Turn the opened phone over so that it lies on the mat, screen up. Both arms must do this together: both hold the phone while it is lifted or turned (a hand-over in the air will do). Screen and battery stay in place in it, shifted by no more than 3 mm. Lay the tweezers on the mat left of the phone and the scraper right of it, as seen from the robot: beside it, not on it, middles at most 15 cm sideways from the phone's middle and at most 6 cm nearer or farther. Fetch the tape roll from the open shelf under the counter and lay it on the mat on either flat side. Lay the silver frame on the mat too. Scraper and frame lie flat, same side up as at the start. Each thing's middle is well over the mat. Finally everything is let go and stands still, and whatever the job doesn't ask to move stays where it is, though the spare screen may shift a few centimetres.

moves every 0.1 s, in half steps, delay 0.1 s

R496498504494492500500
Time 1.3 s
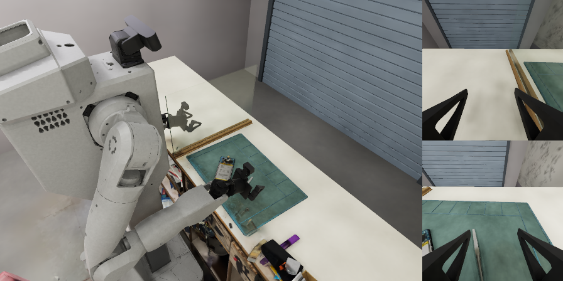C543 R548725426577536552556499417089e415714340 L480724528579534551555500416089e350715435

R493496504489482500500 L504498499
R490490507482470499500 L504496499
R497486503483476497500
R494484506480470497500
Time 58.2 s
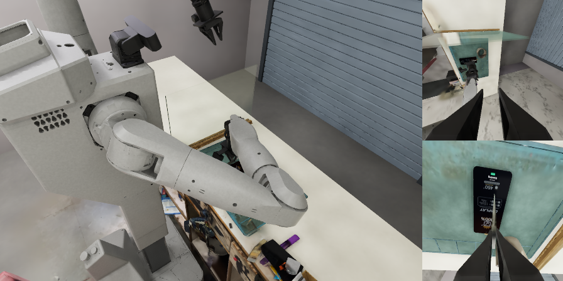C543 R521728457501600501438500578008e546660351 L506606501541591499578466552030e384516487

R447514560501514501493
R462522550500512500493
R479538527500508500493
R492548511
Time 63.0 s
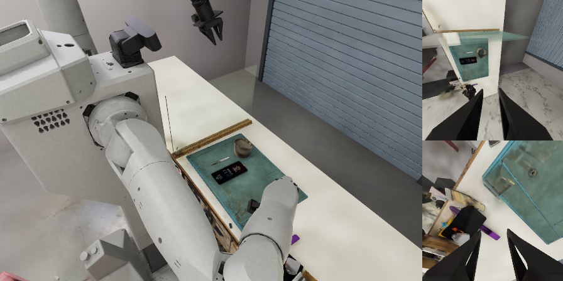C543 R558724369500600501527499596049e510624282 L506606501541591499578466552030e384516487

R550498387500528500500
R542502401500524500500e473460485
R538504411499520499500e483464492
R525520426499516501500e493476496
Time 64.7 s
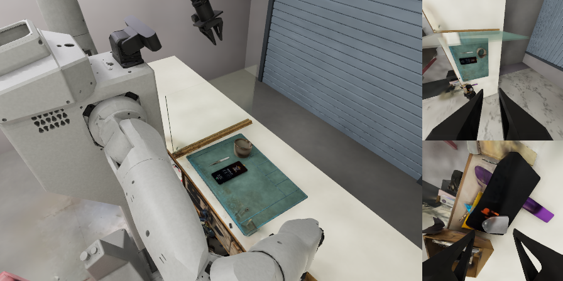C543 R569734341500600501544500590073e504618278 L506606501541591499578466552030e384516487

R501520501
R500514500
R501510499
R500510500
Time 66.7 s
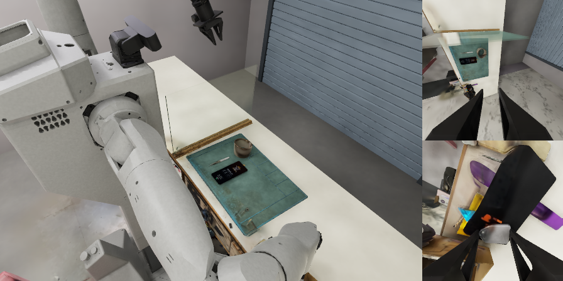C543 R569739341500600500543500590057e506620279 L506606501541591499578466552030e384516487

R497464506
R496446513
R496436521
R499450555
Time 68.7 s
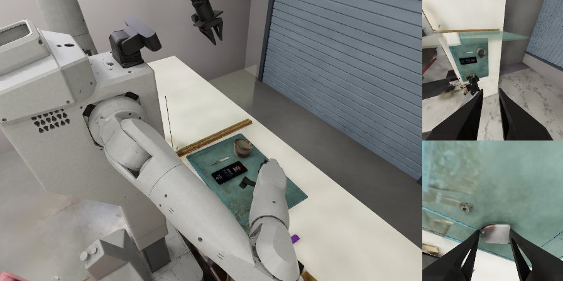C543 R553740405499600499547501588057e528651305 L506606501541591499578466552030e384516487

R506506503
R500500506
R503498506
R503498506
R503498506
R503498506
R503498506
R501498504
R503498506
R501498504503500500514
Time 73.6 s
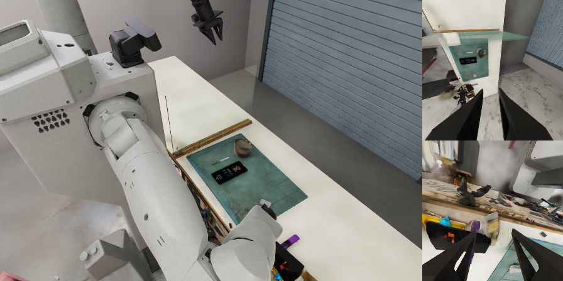C543 R537734353499600500423499564062e503609278 L506606501541591499578466552030e384516487

R504538501500500500484
R499538499
R494528497
R497518497
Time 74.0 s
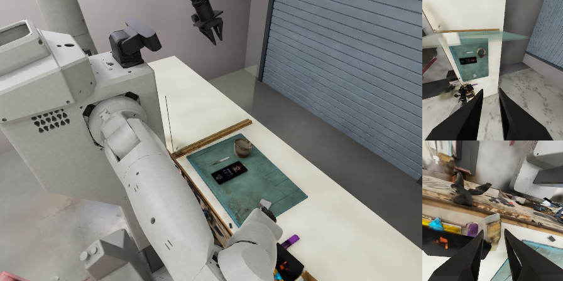C543 R539740354500600501423499564039e505613279 L506606501541591499578466552030e384516487

R499512496
R500512494
R497510494e509496506
R496506496e507494504
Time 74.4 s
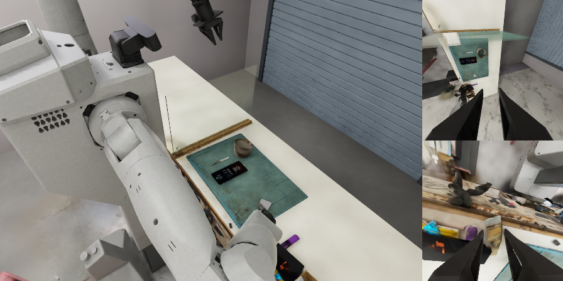C543 R539742354500600501423500564039e505614279 L506606501541591499578466552030e384516487

R493506493
R490506490
R494504492
R496504493
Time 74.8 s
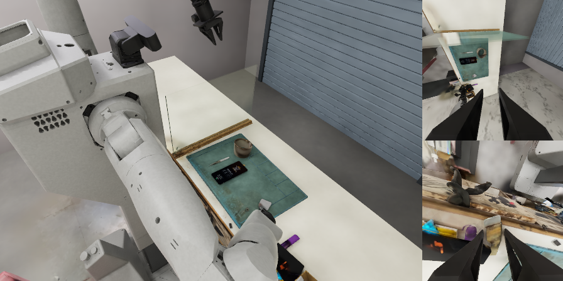C543 R539742354500600501423500564039e506614280 L506606501541591499578466552030e384516487

R496504493
R496504493
R496504493499500501461
R496504493499500501461
R493502496500502503472
R493502496500500503473
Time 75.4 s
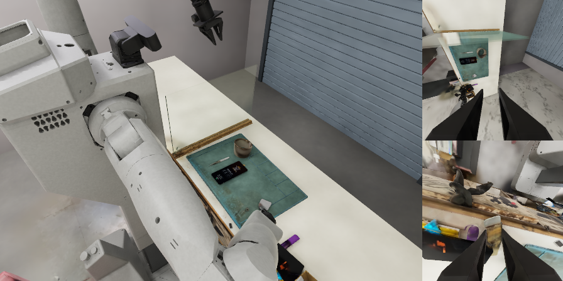C543 R540742354501600501423501564028e506614280 L506606501541591499578466552030e384516487

R493502499499500501473
R484492504
R477480511
R482458513
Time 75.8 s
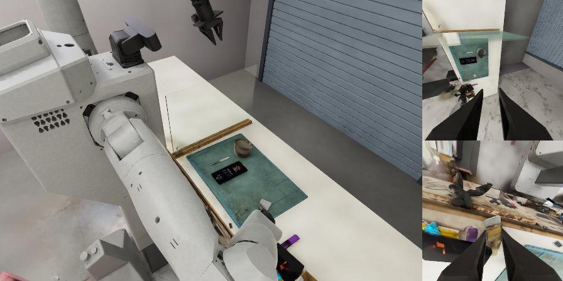C543 R537742354500600500423500564028e506613280 L506606501541591499578466552030e384516487

R499442507
R513438507500502494490
R516440521500502494490
R506460551501506496490e516500510
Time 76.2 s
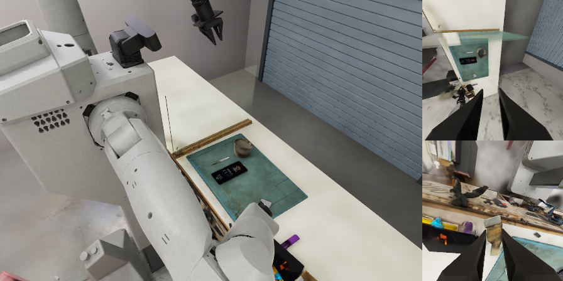C543 R534733355498600499424499565028e504609279 L506606501541591499578466552030e384516487

R500478579503508497490e531532517
R488496609501514499490
R470508630503514503490
R470506647503514503490
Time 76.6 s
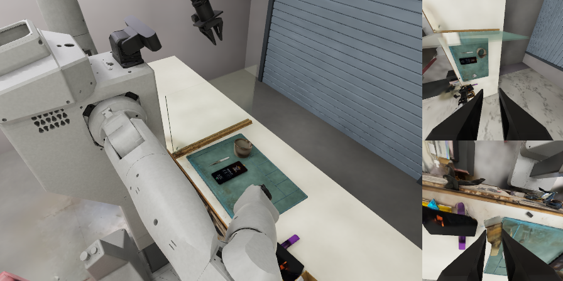C543 R535728369500600499430501571028e509615282 L506606501541591499578466552030e384516487

R482496663504516499490e551668559
R487492675504520499490e554684579
R481492690504522499490e554700604
R478492695503524500490e553704623
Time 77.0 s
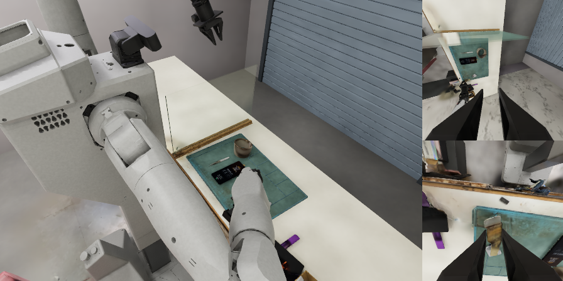C543 R531730387499600499436501577028e515635288 L506606501541591499578466552030e384516487

R480490705503526500490e553704645
R478488704503526500490e552692655
R476488701503524500490e550678665
R477500683501522501490e543656658
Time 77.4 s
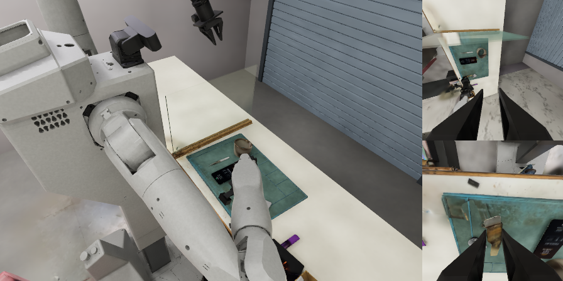C543 R530730405500600500443500582028e520654299 L506606501541591499578466552030e384516487

R478512667501520501490e536634648
R481532630501514501490e526606621
R486544599500510500490e515580593
R493542564e507550561
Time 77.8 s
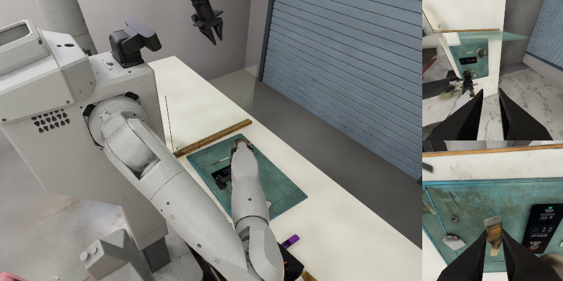C543 R527734422499600500450500586028e524669313 L506606501541591499578466552030e384516487

R503530531
R513512504
R521506498
R511502500
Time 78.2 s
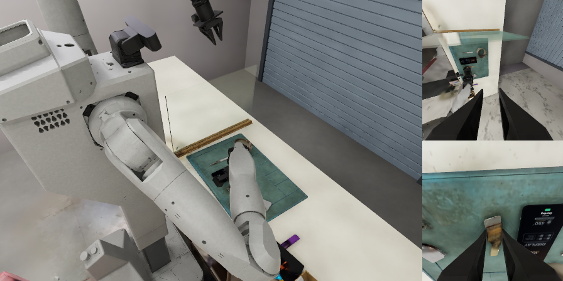C543 R525740428498600500451499587028e525676320 L506606501541591499578466552030e384516487

R510498501
R508498500
R510498499
R510498499
R507498501
R504498501
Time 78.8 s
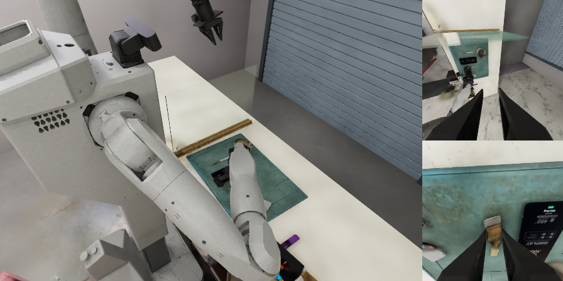C543 R526741429499600500451499587028e525676320 L506606501541591499578466552030e384516487

R504498501
hold
hold
R501500499500500500515
R501500499500500500515
R500500500500500500513
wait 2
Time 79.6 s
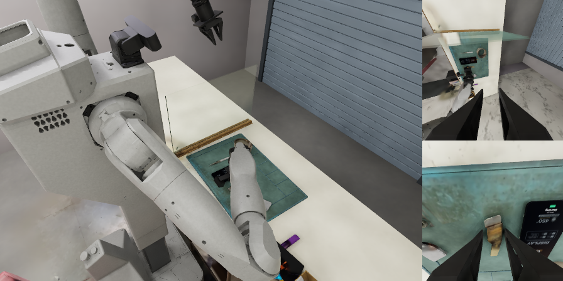C543 R527741428499600500451500587041e525675320 L506606501541591499578466552030e384516487

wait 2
R500478500
R500458500
R500428503
R506412503
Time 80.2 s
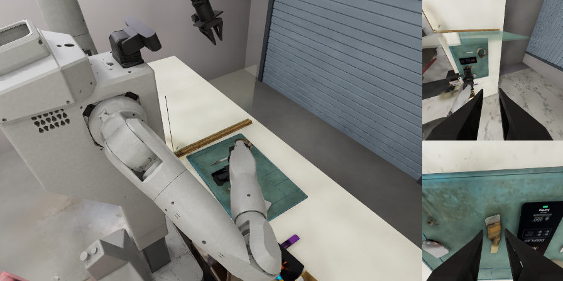C543 R526736428499600499451500587041e526674320 L506606501541591499578466552030e384516487

R506416503
R504430501e528454497
R503452500e525456497
R506458500
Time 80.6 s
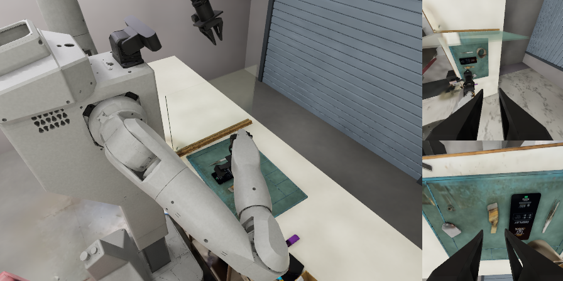C543 R526723428499600499451500587041e529669320 L506606501541591499578466552030e384516487

R507472501
R501490501
R499500499
hold
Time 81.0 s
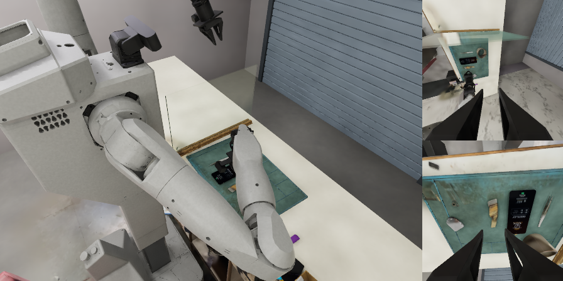C543 R527718429500600501451500587041e532665320 L506606501541591499578466552030e384516487

hold
hold
hold
hold
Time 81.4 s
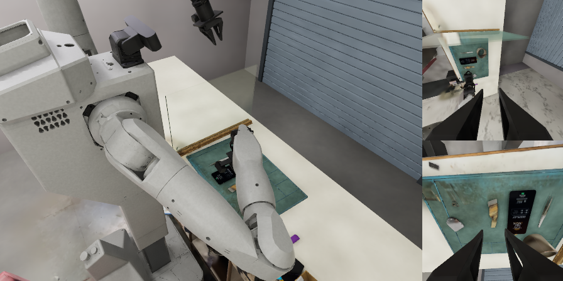C543 R527718429500600500451500587041e532665320 L506606501541591499578466552030e384516487

hold
hold
hold
hold
